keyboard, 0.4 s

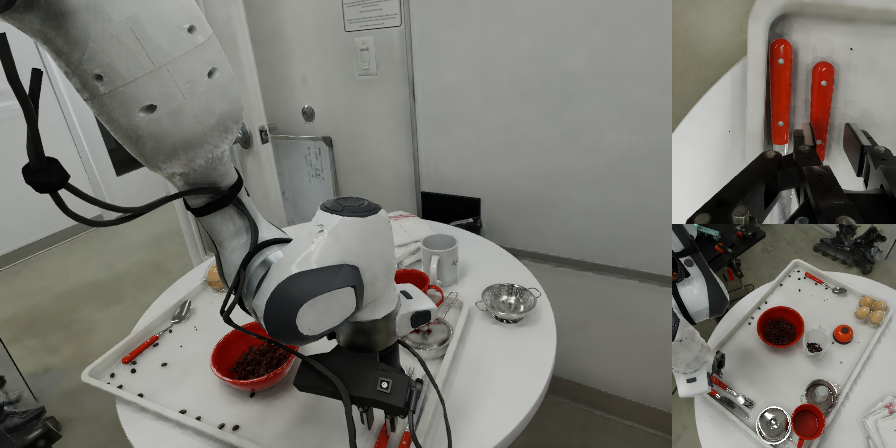R -13 529 443, 0 100 0, -92 0 38, 24. Camera 576, -6 43 90, 99 14 0

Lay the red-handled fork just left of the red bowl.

> f11 s8
